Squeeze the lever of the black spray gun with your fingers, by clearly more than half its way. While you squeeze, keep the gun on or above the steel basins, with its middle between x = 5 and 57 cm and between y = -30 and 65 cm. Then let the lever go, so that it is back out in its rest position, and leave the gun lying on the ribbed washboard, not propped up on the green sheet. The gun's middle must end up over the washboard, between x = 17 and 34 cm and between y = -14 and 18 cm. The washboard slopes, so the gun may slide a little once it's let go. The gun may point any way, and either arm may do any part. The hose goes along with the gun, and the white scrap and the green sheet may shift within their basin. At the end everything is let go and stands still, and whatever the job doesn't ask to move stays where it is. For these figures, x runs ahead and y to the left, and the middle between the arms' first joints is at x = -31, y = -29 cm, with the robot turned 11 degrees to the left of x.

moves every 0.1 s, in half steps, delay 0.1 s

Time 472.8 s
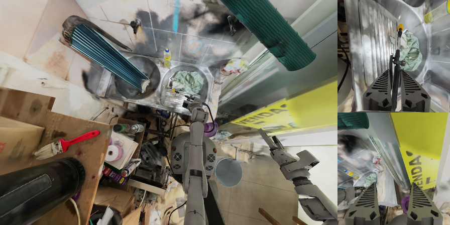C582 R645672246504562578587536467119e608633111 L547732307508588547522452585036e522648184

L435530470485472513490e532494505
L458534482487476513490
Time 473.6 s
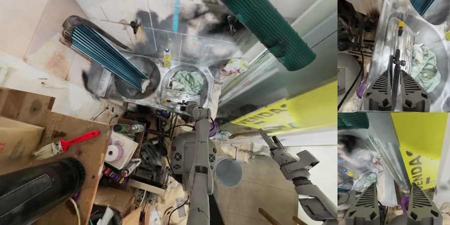C582 R645672246504562578587536467119e608633111 L539742302491593535507466594036e528645191

L489498505
L490496503
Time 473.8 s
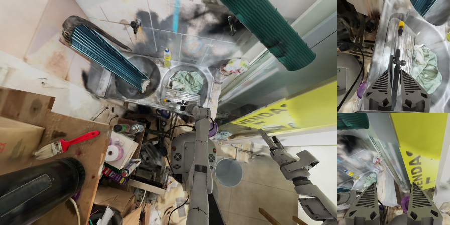C582 R645672246504562578587536467119e608633111 L539742302490593534507466594036e528644192

L490496503
L492496503
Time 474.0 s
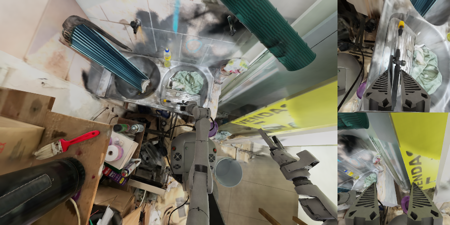C582 R645672246504562578587536467119e608633111 L538742302490593534507466594036e528644192

L492496503
L494496503
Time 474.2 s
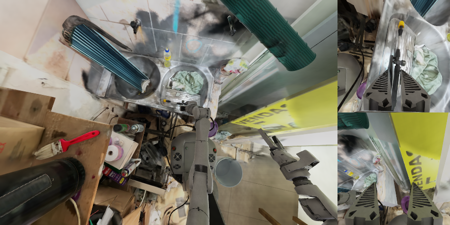C582 R645672246504562578587536467119e608633111 L538742302490593534507466594036e528644192

L496496502
L498498502
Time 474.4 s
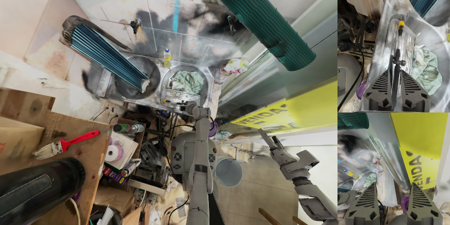C582 R645672246504562578587536467119e608633111 L537742302489593534506466594036e528644192

hold
hold
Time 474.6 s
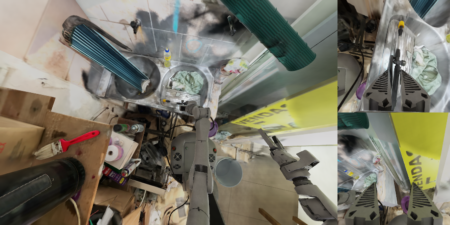C582 R645672246504562578587536467119e608633111 L537742302489593534506466594036e528644192

hold
L499498506500500500533
L501496512500500500533
L501494514502500500529
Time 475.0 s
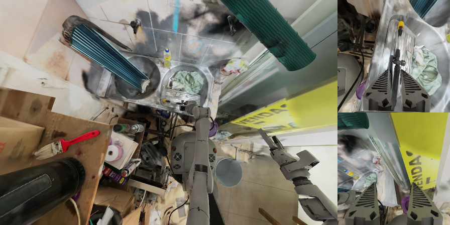C582 R645672246504562578587536467119e608633111 L537741303489593535506466594061e528644193

L499496510500500500507
L498482498504500498500e508508477
